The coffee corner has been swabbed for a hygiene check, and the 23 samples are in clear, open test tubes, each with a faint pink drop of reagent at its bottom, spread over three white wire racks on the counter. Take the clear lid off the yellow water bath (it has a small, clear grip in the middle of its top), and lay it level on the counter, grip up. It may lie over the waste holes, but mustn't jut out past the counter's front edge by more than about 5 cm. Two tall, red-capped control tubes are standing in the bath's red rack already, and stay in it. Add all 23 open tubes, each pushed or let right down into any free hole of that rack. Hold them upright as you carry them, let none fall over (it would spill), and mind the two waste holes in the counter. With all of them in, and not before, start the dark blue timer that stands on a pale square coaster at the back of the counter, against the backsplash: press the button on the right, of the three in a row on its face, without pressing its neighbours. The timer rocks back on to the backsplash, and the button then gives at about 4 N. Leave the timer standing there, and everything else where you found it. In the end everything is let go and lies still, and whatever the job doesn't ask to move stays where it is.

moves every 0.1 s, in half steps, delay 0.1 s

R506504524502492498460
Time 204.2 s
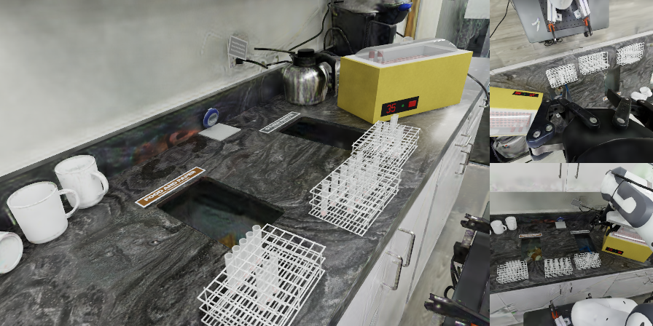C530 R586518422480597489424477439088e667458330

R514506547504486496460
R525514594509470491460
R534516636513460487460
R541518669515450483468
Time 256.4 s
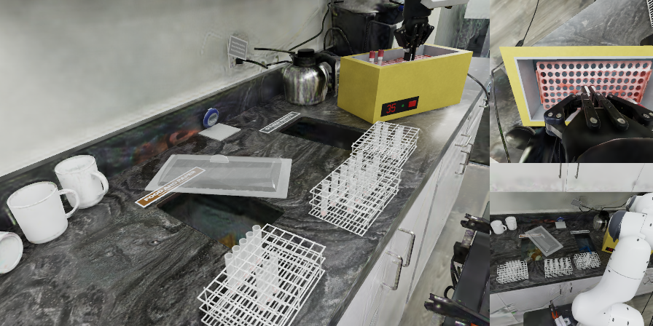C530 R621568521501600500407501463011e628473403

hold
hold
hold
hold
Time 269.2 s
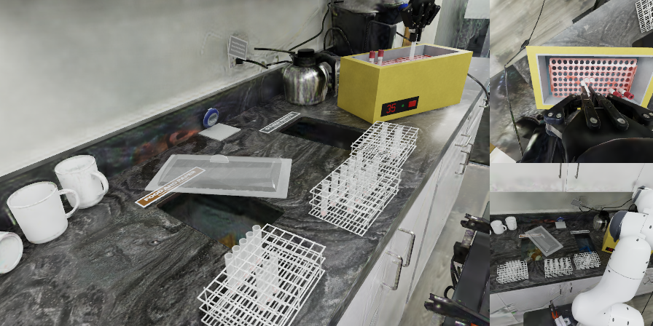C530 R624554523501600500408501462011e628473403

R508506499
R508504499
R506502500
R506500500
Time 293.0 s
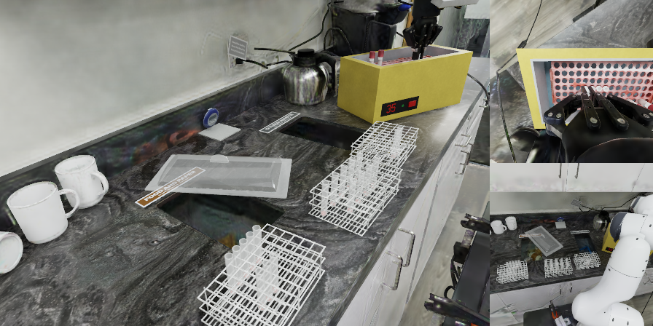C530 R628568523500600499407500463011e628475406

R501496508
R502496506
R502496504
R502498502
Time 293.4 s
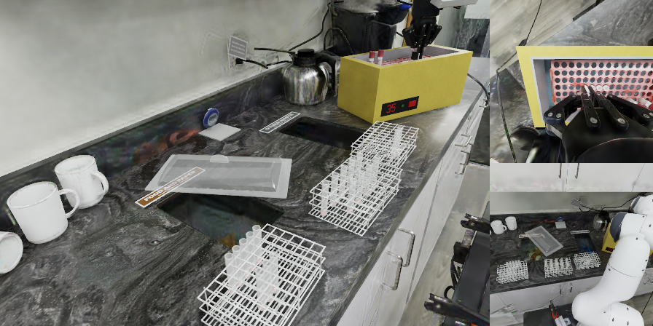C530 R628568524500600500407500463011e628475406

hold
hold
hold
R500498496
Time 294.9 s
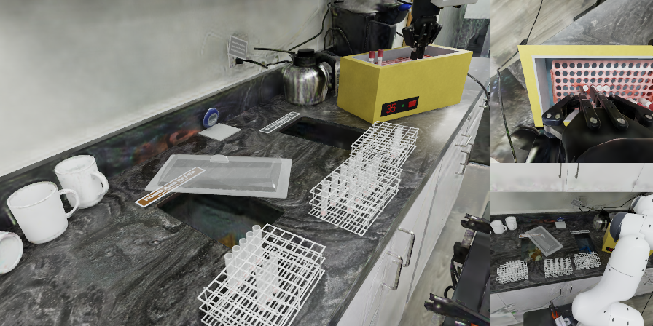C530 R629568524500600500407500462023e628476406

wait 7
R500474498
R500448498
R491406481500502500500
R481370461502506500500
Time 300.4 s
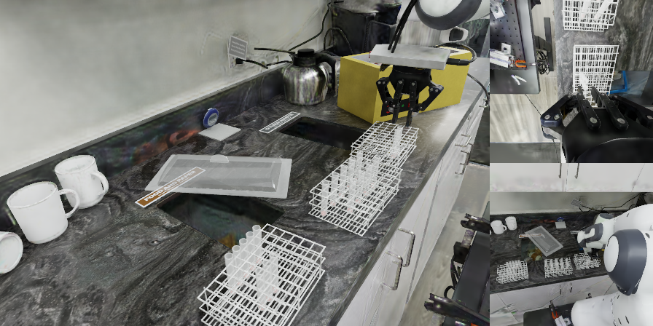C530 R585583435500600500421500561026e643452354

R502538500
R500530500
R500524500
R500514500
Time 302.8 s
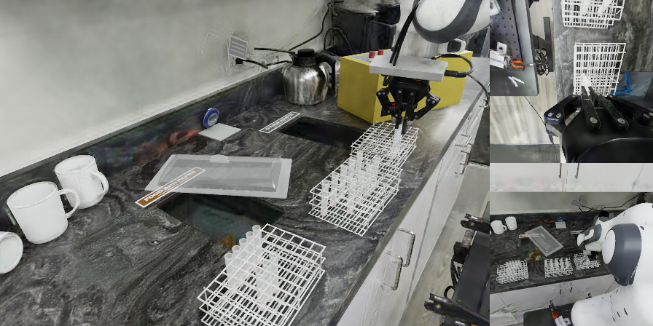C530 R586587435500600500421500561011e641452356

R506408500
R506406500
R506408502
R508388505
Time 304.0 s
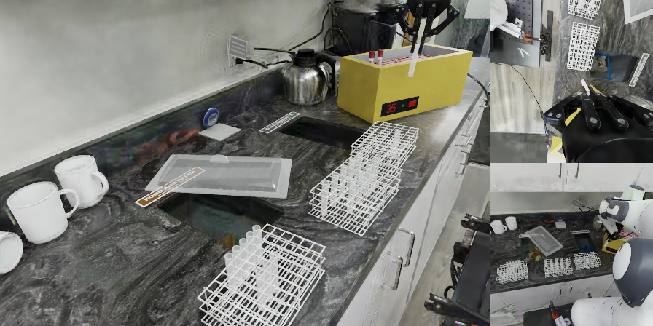C530 R598546458495600502411495545011e650452350

R585446674497430488490
R581460676497432490490
R580472681495434492490
R578482683495438492490
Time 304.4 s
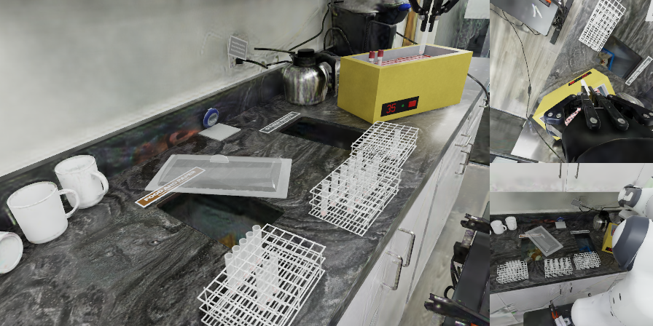C530 R612539482497600502401497512011e643453364

R576488687495440492490
R572492685495444492490
R568494681495444492490
R554518656495454492490
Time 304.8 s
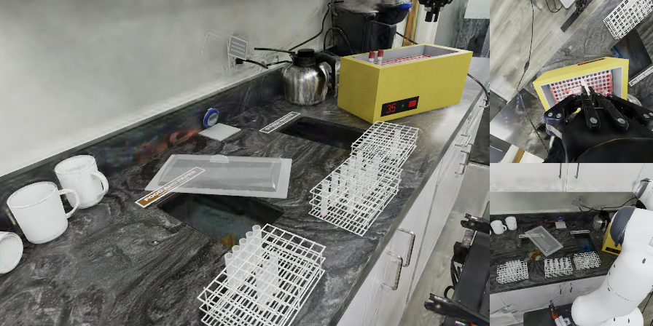C530 R625538506498600502402498482011e634460384

R542540633496462494490
R519558591496476494490
R504564556496486496490
R492554531496492498490
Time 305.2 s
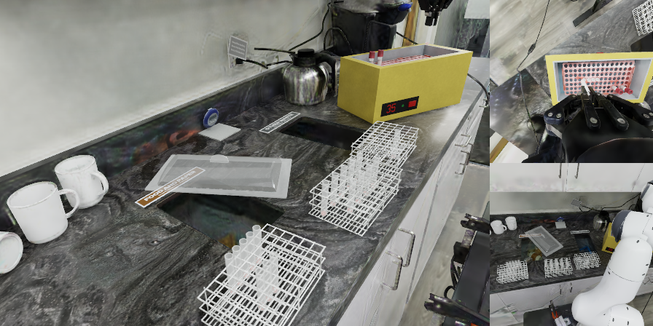C530 R634545522500600501406500465011e631470401

R487540519
R489524517
R491518515
R491512513
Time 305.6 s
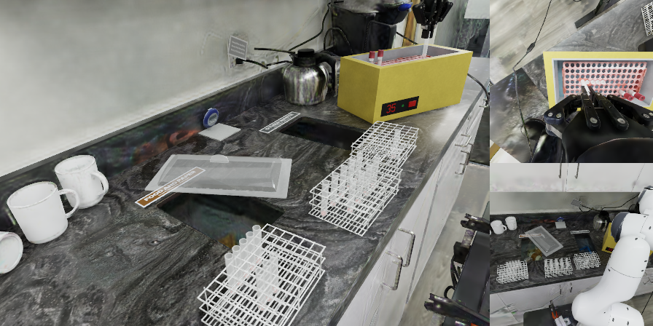C530 R633553524501600499407500462011e630474405

R491512511
R491510509
R490508507
R490504505
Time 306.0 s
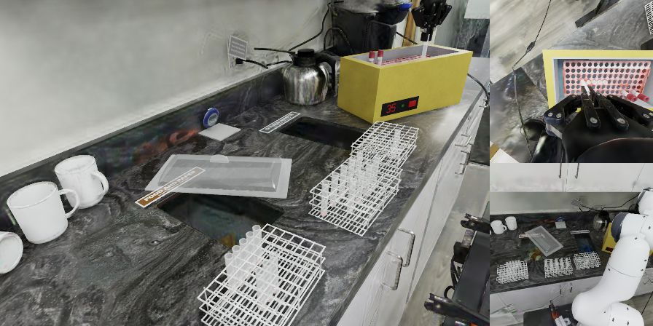C530 R634555525501600499407501462011e629475406

R490502505
R488500505
R488498505
R488498505
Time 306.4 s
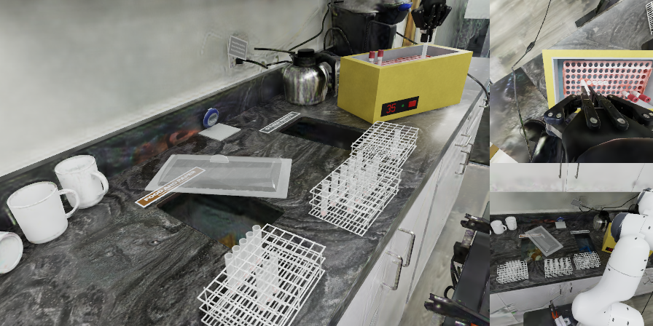C530 R633556525501600499407501462011e629475406

R492498505
R496496502
R498496502
R498494500
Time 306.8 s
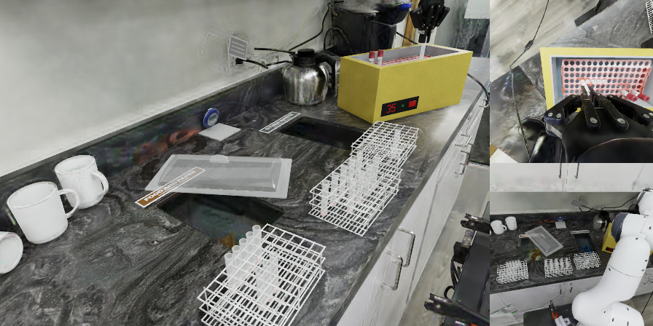C530 R632556526500600499408500462011e630475406

R498494500
R498494500
R500494500
R500496498
hold
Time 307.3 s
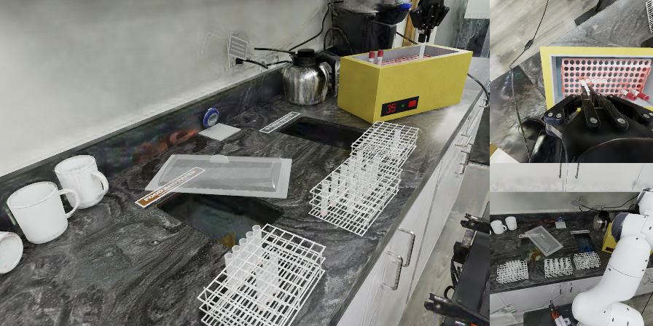C530 R632556526500600500408500462011e630475406

hold
hold
hold
hold
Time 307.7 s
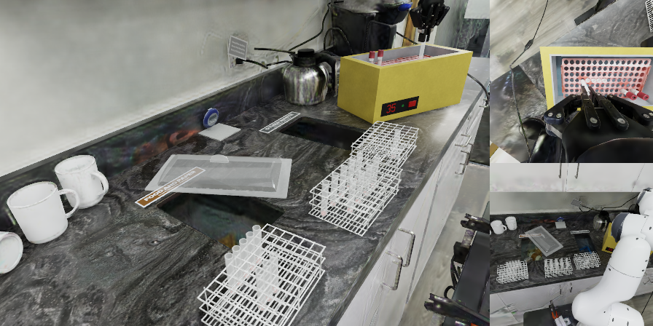C530 R632555526500600500407500462011e630475406

R500502498
R500504500
R500508500
R500510500
R500514500
R502516500
R502520500
R504524500
R504528502
R504532504
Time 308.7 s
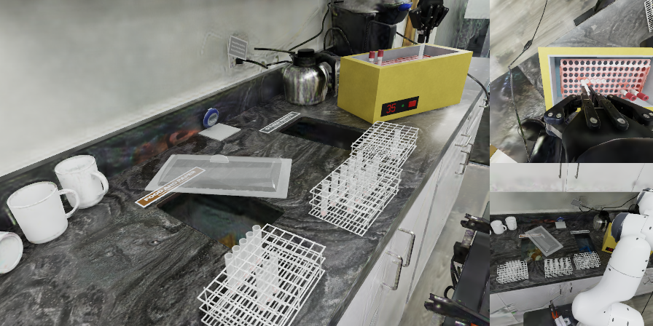C530 R632556525500600499407499462011e630475406

R502528506
R502532506
R500536504
R500532504
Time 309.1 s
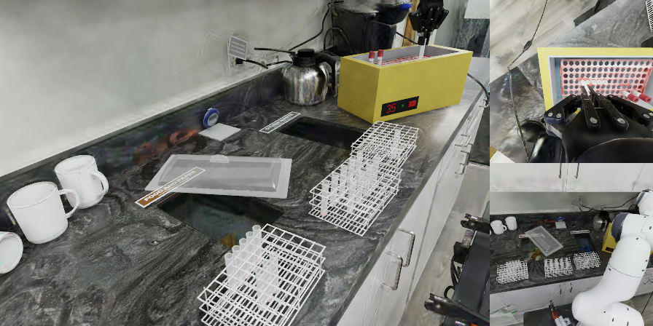C530 R632558525500600499407499462011e630475406

R502532504
R502532504
R502528504
R502530504
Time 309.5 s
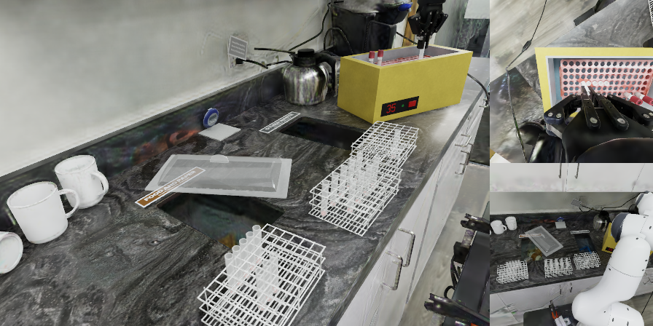C530 R632561525500600499407499463011e629476406

R502532504
R502530506
R500532506
R500532506
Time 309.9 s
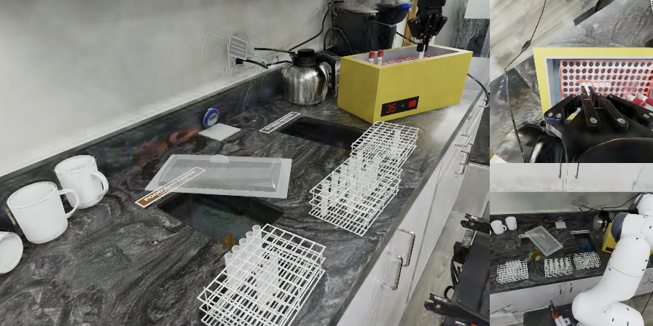C530 R632563525500600499407500463011e629476407

R500528506
R502530506
R502532506
R502528506
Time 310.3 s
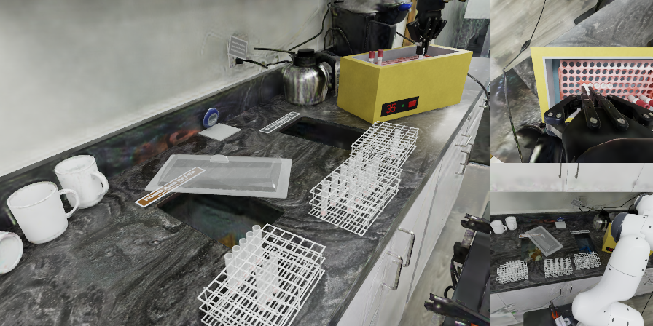C530 R632565525500600499407500463011e629476407

R500524506
R500520506
R501516508
R503516508
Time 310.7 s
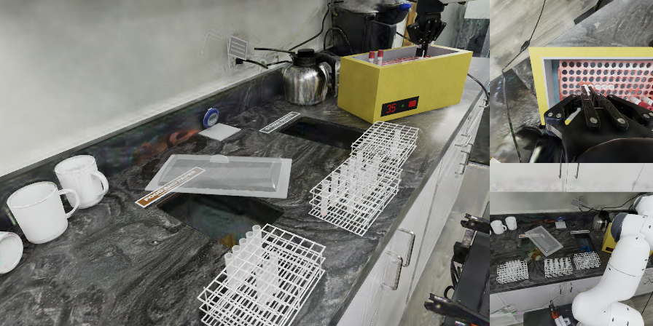C530 R632566525500600499407500463011e629476407

R503516508
R500514506
R500510504
R502504504
hold
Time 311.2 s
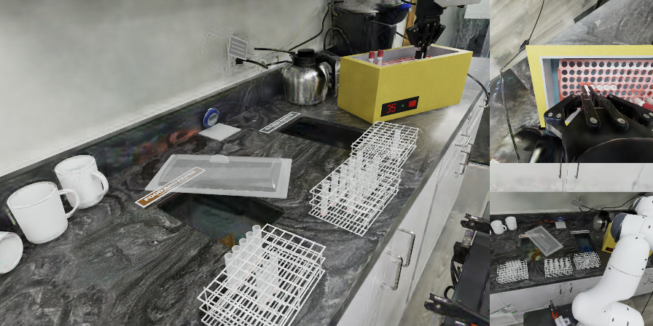C530 R632568525500600499407500463011e629477408

hold
hold
hold
hold
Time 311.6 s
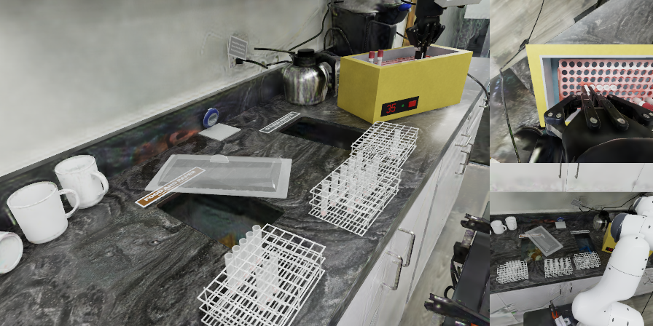C530 R632568525500600499407500463011e629477408

hold
hold
hold
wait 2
R500500500500500500515
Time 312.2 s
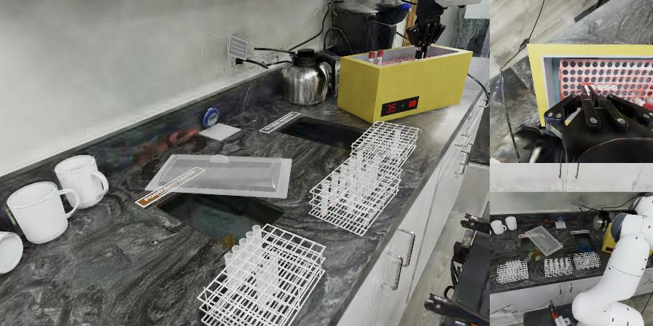C530 R632568526500600500407500462011e629477408

R500500500500500500515
R500500500500500500515
R498500498500500500507
hold
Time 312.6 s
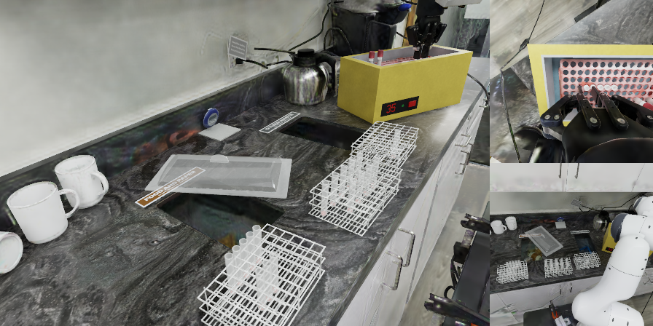C530 R632568526500600500407500462026e629477408

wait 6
R502476500
R502450500
R491406481
R479370459
R455380407498490498500
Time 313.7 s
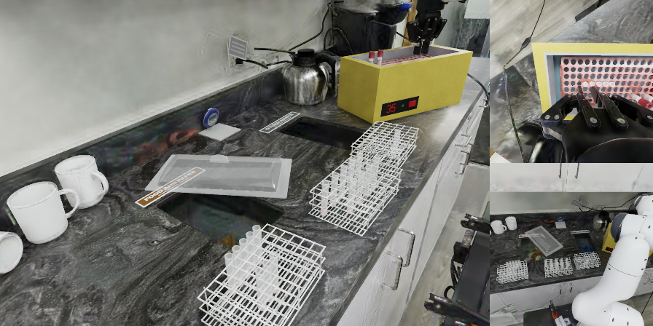C530 R631563526500600501408500462026e629475406

R440406364498480498500
R425446325496476496500
R421474301494476498500
R421488295498474498500
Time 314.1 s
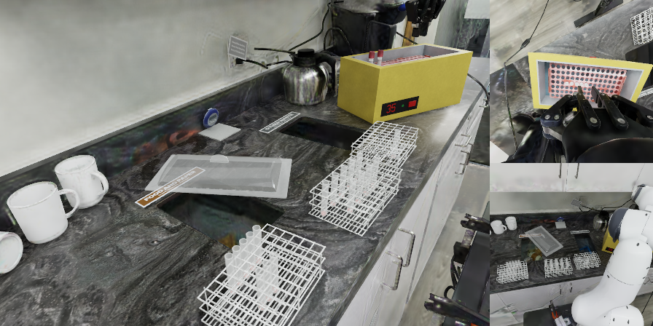C530 R622549513500600500412500453026e630465393

R421494295500474500500
R421504295502472500500
R421510297504472500500
R425528303504470500500
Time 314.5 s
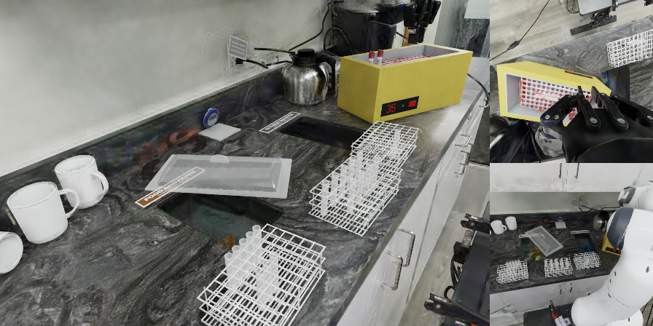C530 R608549487500600498420499440026e635456374

R428540309506466500500
R432550317506470500500
R435556320506474498500
R439554332508480497500
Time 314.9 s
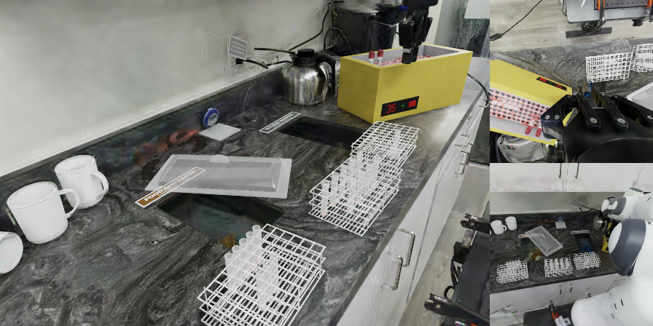C530 R595556461499600497432497427026e643452359

R442550342508486497500
R456552369508490497500
R466556392508494497500
R485558429508498497500
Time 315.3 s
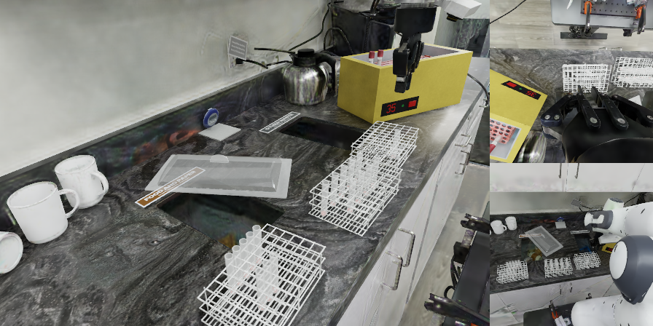C530 R584566438499600497439497421026e648452351

R495560456508500497500
R502552478506502498500
R503546492506502498500
R500536498504502498500
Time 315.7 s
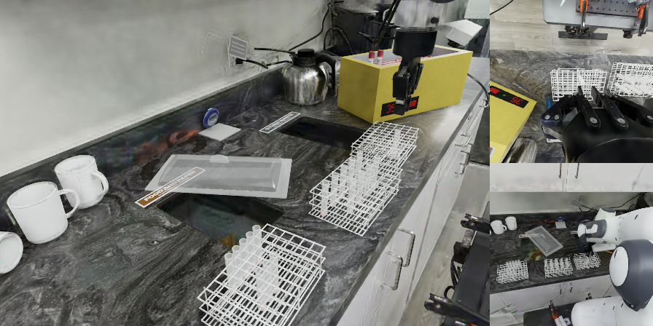C530 R583575431499600498440498420026e648452350

R498532502504502496500
R498524502
R498520502
R498514500
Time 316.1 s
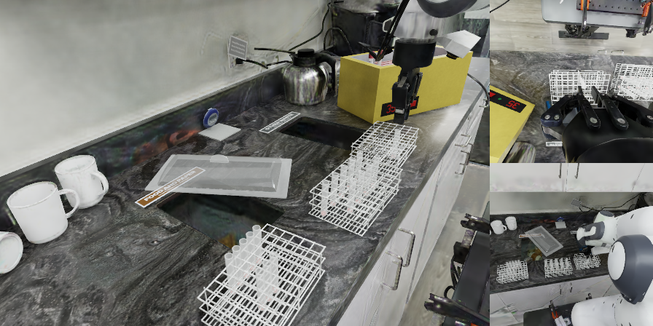C530 R583580431499600499440498420026e646452352

R498512500
R498508500
R498504500
hold
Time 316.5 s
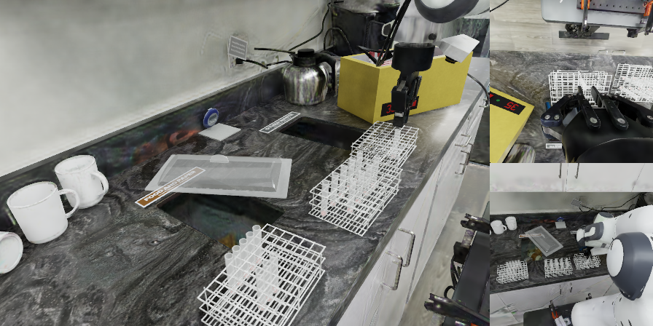C530 R583581431499600499440499420026e645452353

hold
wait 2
R496510498
R498518500
R500528500
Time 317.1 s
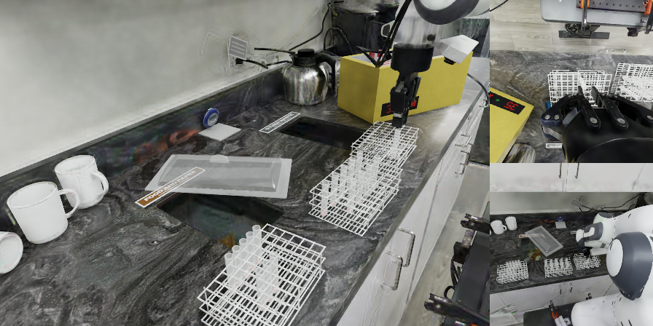C530 R582582431499600499440499420026e645452353

R502534502
R502534502
R502534502
R502528502
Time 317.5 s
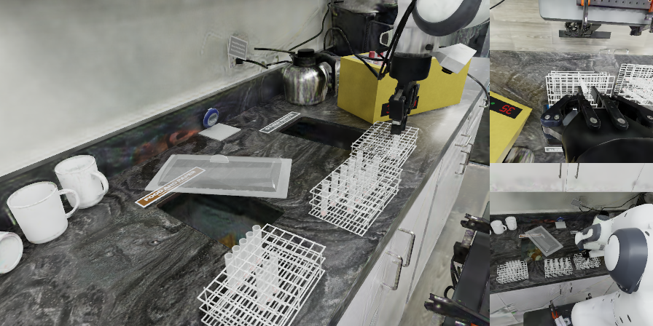C530 R583586431500600500440500420026e642452355

R500520502
R500512502
R500506502
hold
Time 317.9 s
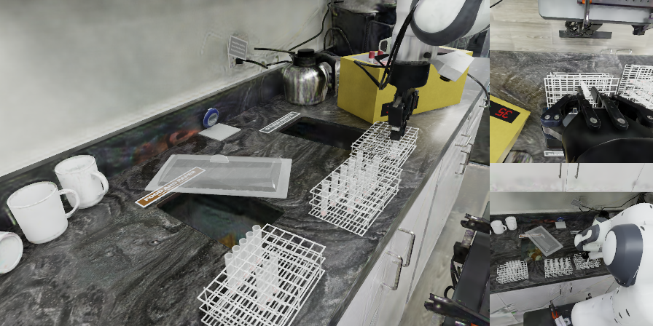C530 R583589431500600500440500420026e640452357

hold
hold
R500500500500502500473
R500500500500502500473
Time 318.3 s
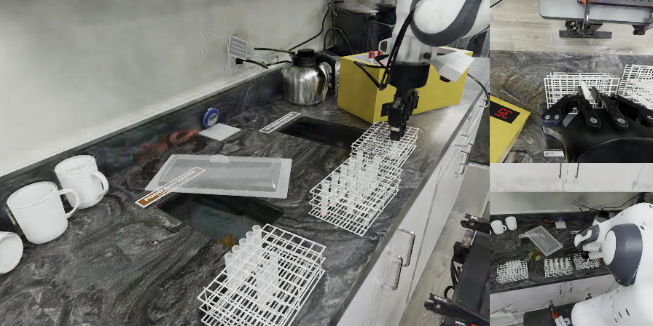C530 R583590431500600500440500420025e640452357

R500500500500502500477
R500500500500500500486
R500500500500500500488
R500500500500500500488
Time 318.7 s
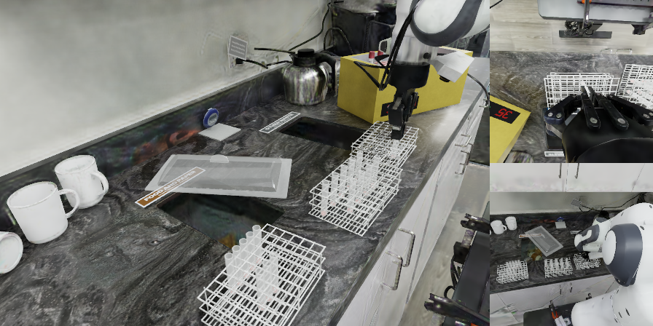C530 R583590431500600500439500421011e640452357

R500500500500500500488
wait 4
R504480500
R508462499
R508440499
R510422499
R512410499
R512408499
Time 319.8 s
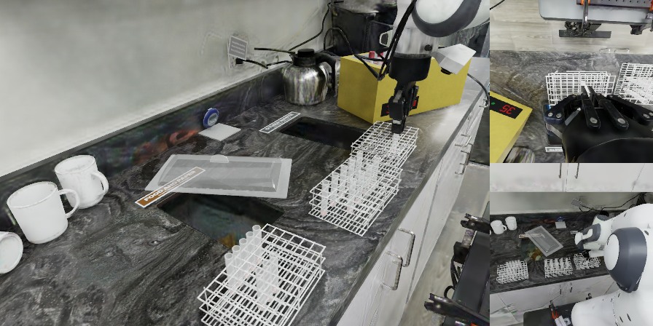C530 R582584431500600500439500421011e643452354

R512406497
R512406497
R516384505
R521360510
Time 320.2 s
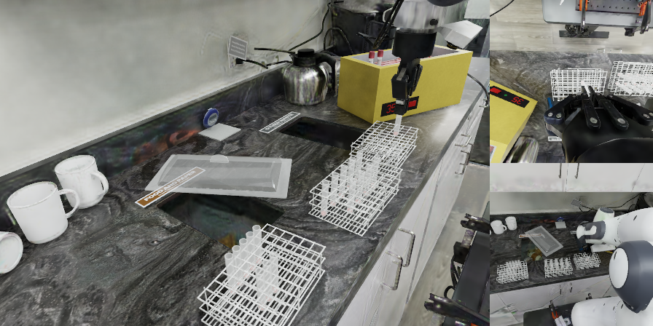C530 R582573431499600500439500421011e649452348

R544362557500514498490
R567372597500526498490
R588398634500534498490
R598418655496536496490
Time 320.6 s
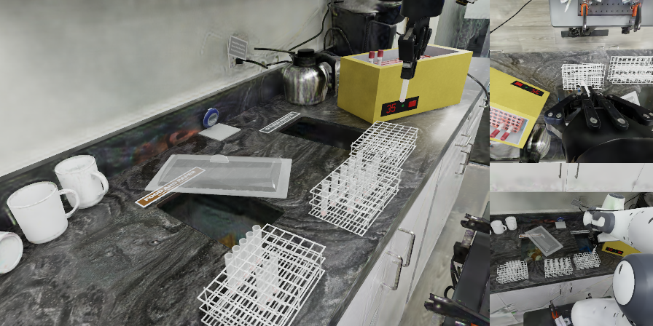C530 R587554439498600502433500425011e653452344

R597432665494528494490
R591440672494520494490
R589448676493512492490
R589454678492510495490
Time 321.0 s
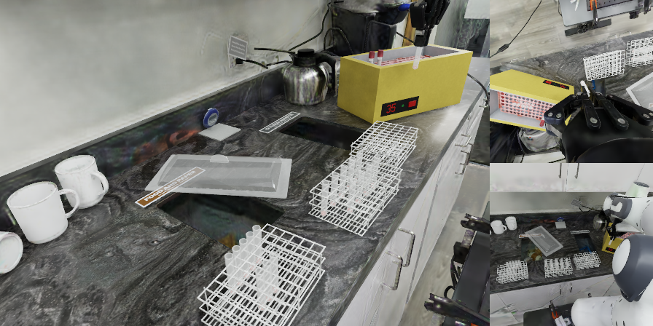C530 R601543462498600504422501438011e649452352

R590466680492514497490
R590474682492518499490
R590484684492520499490
R590490686492520499490
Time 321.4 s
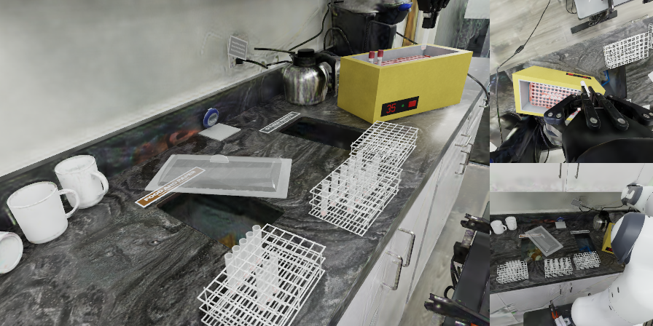C530 R616539487499600504415501447011e640454368

R588492684492518499490
R586492684492518499490
R572512661494514498490
R561532640494512498490
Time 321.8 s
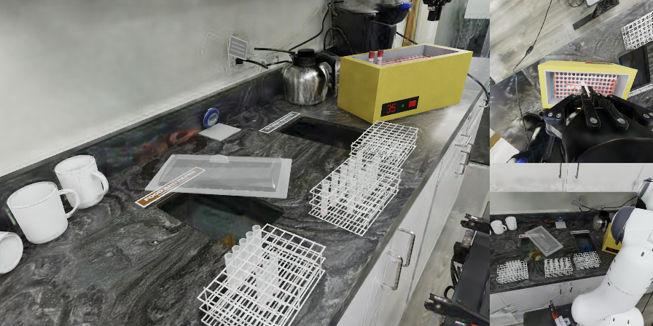C530 R630538511499600502408500460011e633462389

R535554596494504498490
R517564561
R504554532496494498490
R497540518498492500490
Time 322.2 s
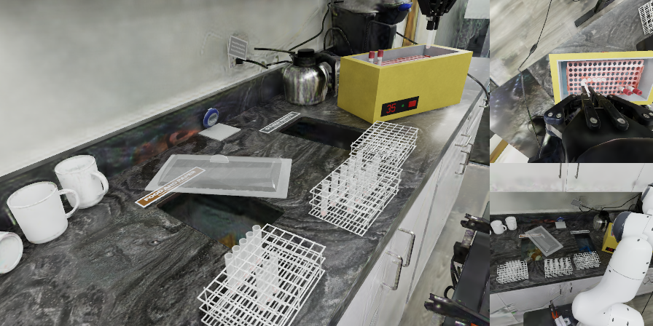C530 R636548524501600500406501466011e631473404

R499524514502492502490
R497514510502494504490
R496510506502494504490
R498508504502494504490
